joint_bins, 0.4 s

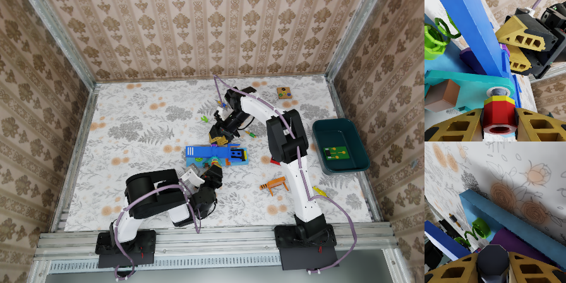R joints 22 138 112 -68 -48 13, 358 -9 65, -35 66 -66, 0 -71 -70, 21. L joints -73 119 29 75 -53 -75, 250 -5 64, 94 -28 -17, 2 -47 88, 24. Camera -138 -9 939, 49 1 -87, -3 -100 -2

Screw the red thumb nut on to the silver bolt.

128 128 128 128 128 127 51 131 114 127 91 132 139 31
